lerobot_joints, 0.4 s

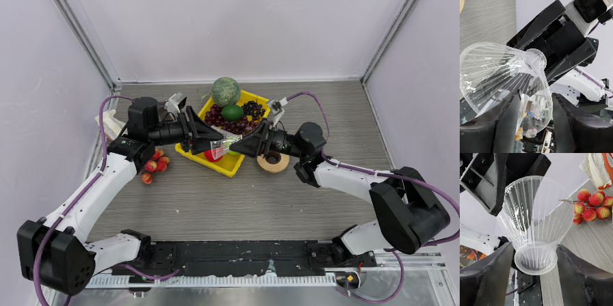R joints 30 85 38 57 -45 52, 260 13 257, 24 96 12, 71 -9 -70, 46. L joints -17 70 54 -10 50 -67, 260 65 288, 33 -91 -27, 3 -27 96, 30. Camera -113 15 853, 50 2 -87, 0 -100 -3
{"right_j1.pos": 30.4, "right_j2.pos": 85.1, "right_j3.pos": 38.1, "right_j4.pos": 56.8, "right_j5.pos": -44.9, "right_j6.pos": 51.6, "right_grip.pos": 55, "left_j1.pos": -17.1, "left_j2.pos": 69.6, "left_j3.pos": 54.3, "left_j4.pos": -9.5, "left_j5.pos": 49.8, "left_j6.pos": -66.7, "left_grip.pos": 36}

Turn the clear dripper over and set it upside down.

{"right_j1.pos": 27.6, "right_j2.pos": 79.9, "right_j3.pos": 34.3, "right_j4.pos": 52.8, "right_j5.pos": -44.7, "right_j6.pos": 51.1, "right_grip.pos": 1, "left_j1.pos": -6.0, "left_j2.pos": 70.0, "left_j3.pos": 60.0, "left_j4.pos": -23.6, "left_j5.pos": 55.0, "left_j6.pos": -53.2, "left_grip.pos": 40}
